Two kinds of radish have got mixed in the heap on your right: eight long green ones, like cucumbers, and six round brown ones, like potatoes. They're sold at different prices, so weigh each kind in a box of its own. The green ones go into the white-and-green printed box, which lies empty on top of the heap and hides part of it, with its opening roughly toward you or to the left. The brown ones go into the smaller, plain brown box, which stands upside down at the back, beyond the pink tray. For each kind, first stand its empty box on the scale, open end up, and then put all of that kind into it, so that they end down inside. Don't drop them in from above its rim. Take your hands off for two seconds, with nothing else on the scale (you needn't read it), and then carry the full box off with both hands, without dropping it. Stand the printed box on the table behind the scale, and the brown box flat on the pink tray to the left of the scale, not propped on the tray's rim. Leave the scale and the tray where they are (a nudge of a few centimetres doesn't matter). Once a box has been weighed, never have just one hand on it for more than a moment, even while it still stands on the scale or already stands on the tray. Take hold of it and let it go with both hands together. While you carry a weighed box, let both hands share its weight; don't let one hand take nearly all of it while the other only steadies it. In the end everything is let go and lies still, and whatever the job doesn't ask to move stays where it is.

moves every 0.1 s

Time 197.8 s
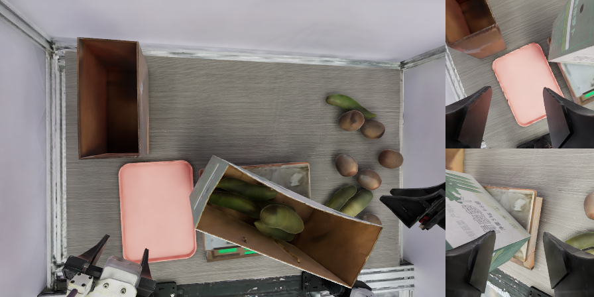C599 R623641223449564558583554513060 L481620208528564571593501463065

R530530490491517499506
R530530490491517499506
R528529490491516499500
R529530488491516499500
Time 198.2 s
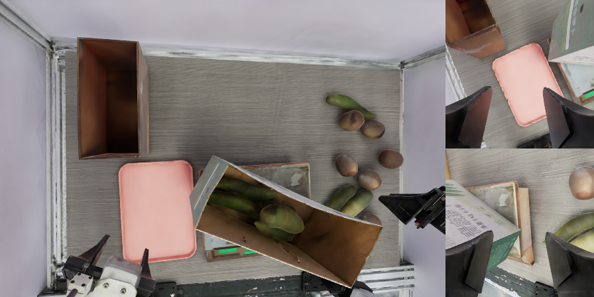C599 R631651220457570557583556494066 L481620208528564571593501463065

R530531488490516499500
R528530487490516499500
R529531486490516499500
R529532485490516499500
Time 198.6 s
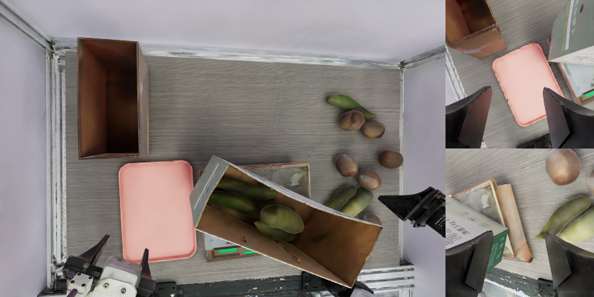C599 R639662216464576554580555476066 L481620208528564571593501463065

R528530485490515499500
R529530484490516499500
R530531484489516498500
R528532484489516499500
